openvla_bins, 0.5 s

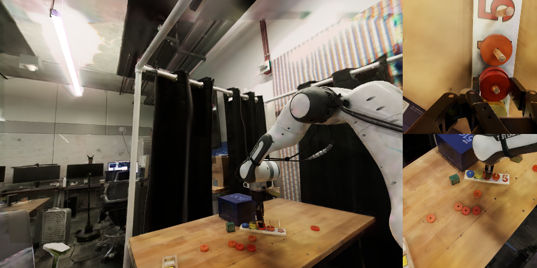R 301 451 818, 6 99 -14, -41 -11 -91, 36. Camera 379, -5 -99 14

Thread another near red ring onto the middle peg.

128 127 129 129 128 128 18
